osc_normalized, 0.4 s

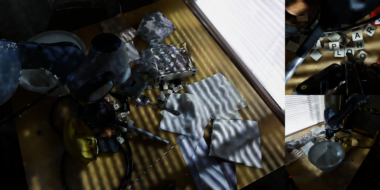R 670 -115 36, 0 -3 -100, 58 82 -2, 0. Camera 465 -397 768, 34 31 -89, 64 -77 -3

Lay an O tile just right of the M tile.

[0.002, -0.001, 0.003, 0.000, 0.000, 0.000, 1.00]
